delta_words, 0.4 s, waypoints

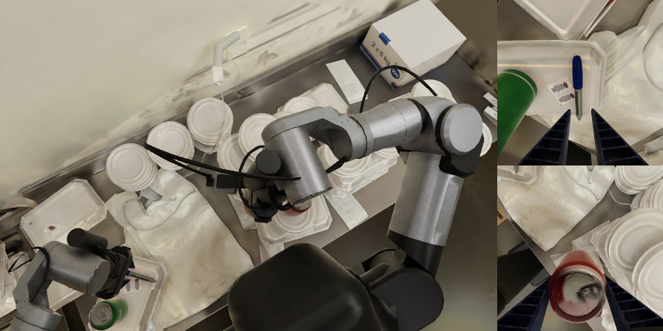R 15 730 179, -26 97 2, 5 -1 100, 66. L -318 922 20, 1 100 0, 27 0 96, 30. Camera 1059, 0 94 33, 100 0 0

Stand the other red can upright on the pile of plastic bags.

R left 40 down 44 near 30 tipnear 1 ccw 11 close 12 L right 1 up 54 away 7 tipaway 0 open 1
